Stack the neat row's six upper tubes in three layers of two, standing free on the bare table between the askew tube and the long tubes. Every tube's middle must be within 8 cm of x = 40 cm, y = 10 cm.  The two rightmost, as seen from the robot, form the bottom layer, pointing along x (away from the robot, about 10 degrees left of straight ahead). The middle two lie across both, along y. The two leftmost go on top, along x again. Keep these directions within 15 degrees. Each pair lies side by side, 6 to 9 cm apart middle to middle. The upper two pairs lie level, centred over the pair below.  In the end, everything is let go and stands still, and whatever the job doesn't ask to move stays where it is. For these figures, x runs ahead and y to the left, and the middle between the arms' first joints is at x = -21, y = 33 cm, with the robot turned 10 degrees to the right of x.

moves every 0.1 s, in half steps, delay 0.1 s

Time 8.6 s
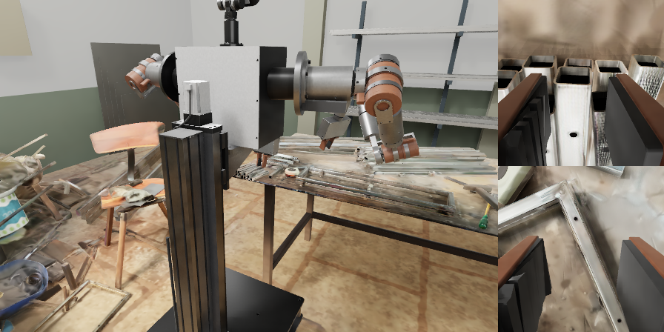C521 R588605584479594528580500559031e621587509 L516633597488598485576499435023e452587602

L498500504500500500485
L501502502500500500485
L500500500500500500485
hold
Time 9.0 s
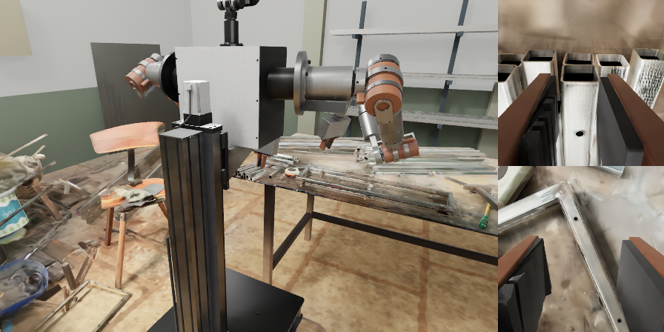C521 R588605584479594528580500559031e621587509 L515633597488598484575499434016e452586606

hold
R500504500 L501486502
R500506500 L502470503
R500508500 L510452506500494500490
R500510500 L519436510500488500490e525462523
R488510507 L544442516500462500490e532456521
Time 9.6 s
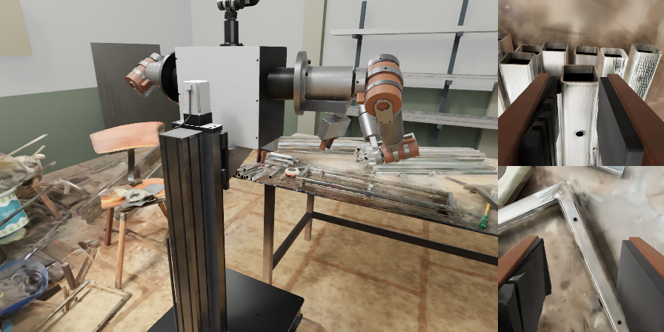C521 R588605584479594528580500559031e620587509 L516626598487598484578500437016e454583606

R474510515 L563456526502440499490
R452506525 L580476528500422500490
R439502535 L593492530500408500490
R431498540 L594496532500406500490e539462492
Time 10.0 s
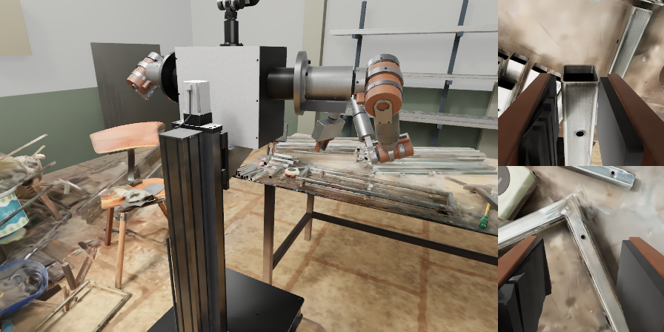C521 R581608588480594528580500559031e615587511 L530619604496598480598501483016e462575607

R426496540 L594498532499406498490e536458495
R431496537 L581496530500420500490
R439498535 L568496523500434500490
R457498525 L542496513500458500490
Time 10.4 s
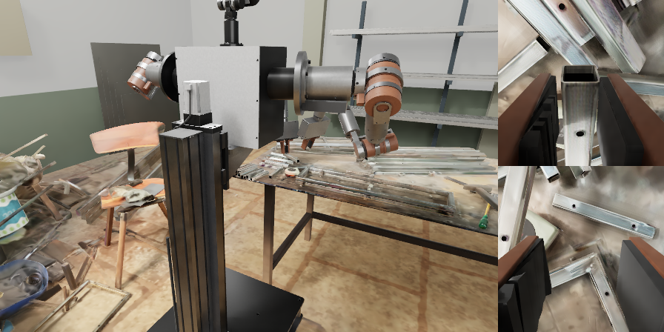C521 R567608596480594528580500560031e606584518 L548619610509598482588501547016e469568605

R471498514 L519498505500482500490e502480520
R488498507 L508500502500492500490e495486524
R497500502 L500500507
hold
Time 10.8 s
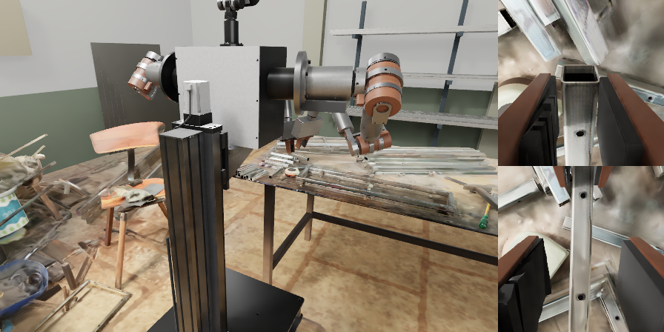C521 R562607599480594528580500560031e602583520 L553619611512598483581500559016e471564606

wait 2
R498514501
R496528505
R493544504500502500500
R492554507
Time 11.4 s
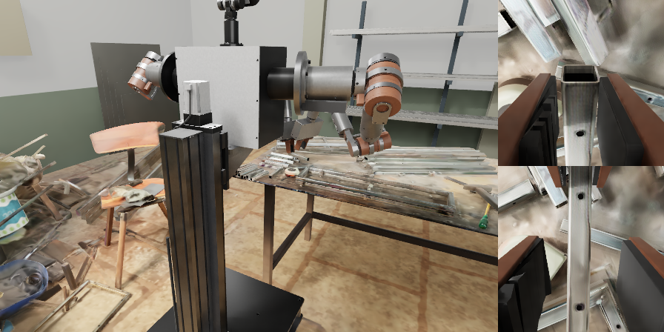C521 R562611600480594528581499559031e601584519 L553619611512598483581500559016e471564606

R493544504
R496528500
R497512499498500501469
R500504500498500501469
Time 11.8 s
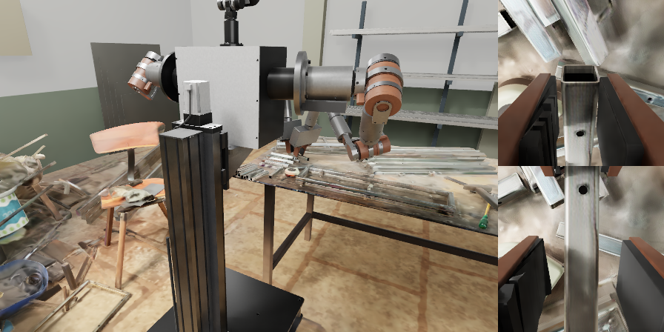C521 R561619601480594528581500558023e600587517 L553619611512598483581500559016e471564606

R500500500500500500485
R500500500500500500485
R500500500500500500485
hold
L500500500500502500514
L500500500500500500510
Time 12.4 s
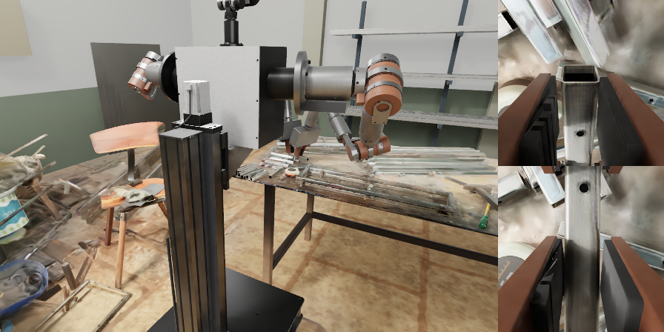C521 R561619601480594528581500559016e600587517 L553619611511598483581501559016e471564606

R507500500 L494496510
R516500500 L487496517e481492536
R545500518 L472494520500510500500e471492546
R575500538 L461494525502520499500
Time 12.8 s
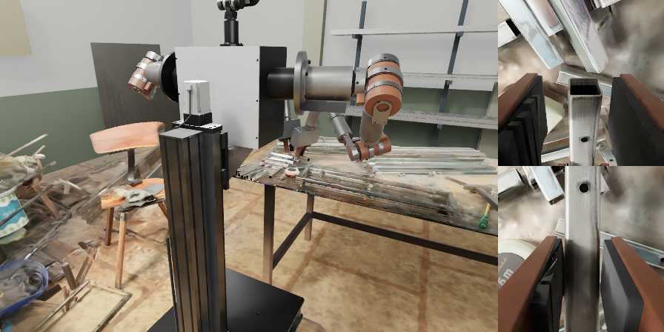C521 R561619601480594528581500559016e600587516 L552618612512598483580501559026e470564609

R595506561500512500490 L449496499500544500500
R604510577502524499490 L439498475500566500500
R596524576502552499490 L430506457500584500500
R587538572501576502490 L423510450500594500500
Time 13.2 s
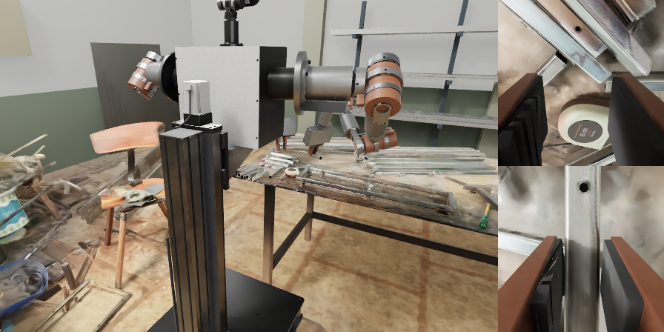C521 R583622615484594531589500546016e606581521 L540617611505598480598500522026e463566615

R558550545501586502490 L423528450500592500500
R530552524502590499490 L426546450500590500500
R508546509502574499490 L439556461500570500500
R497540499501558502490 L456556472500550500500
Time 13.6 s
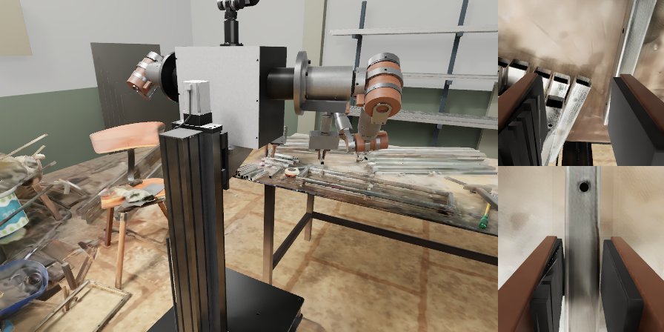C521 R595632624507593536599499484016e598581523 L525623600492598481590499456026e456571617

R496526500501534502490 L475546484501528502500
R495512499498508501490 L492532493501508502500e497530474
R500504500 L497516499e498524476
L499506494
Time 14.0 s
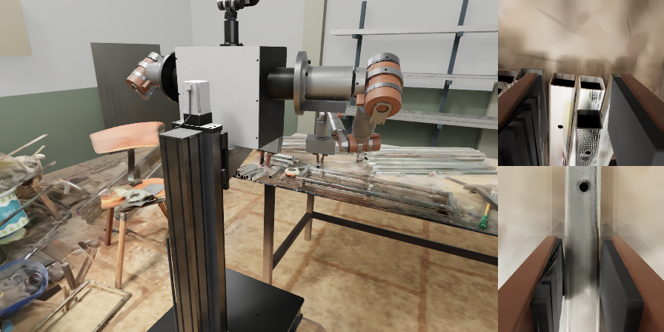C521 R595636624513593533593500463016e593581523 L520632598488598484580500440026e453576616

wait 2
R500502500
R500504500
R500504500
hold
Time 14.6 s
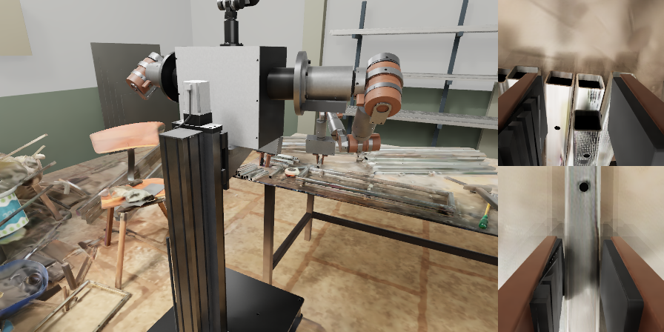C521 R595637624513593533593500463016e592581523 L519632597488598484580500440026e453577615

R500504500
R498506501
R500506500
hold
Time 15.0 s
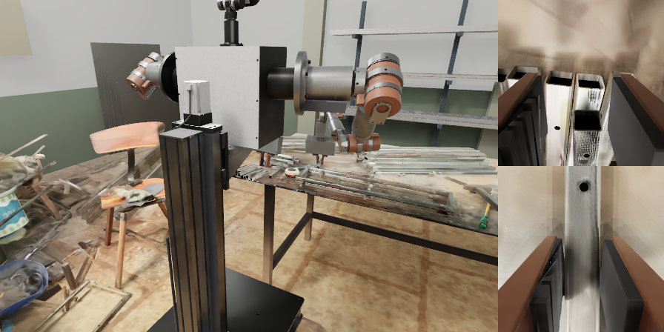C521 R595637624513593534593500463016e592581523 L519632597488598484580500440026e453577615

R500500500
hold
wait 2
R500500500500500500516 L502504496
R500500500500500500516 L503506494500502500500
